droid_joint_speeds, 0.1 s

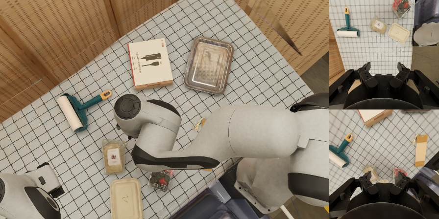R joints 20 -7 20 -142 4 134 43, 348 43 199, -2 -1 -100, -77 -63 2, 85. L joints 8 -38 12 -151 8 114 60, 325 374 312, 0 0 -100, -100 2 0, 85. Camera 121 96 1275, 23 -16 -96, -57 -82 0

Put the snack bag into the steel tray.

[0.07, 0.33, 0.09, 0.24, -0.23, 0.08, 0.07, 0.00, 0.00, 0.00, 0.00, 0.00, 0.00, 0.00, 0.00, 0.00]
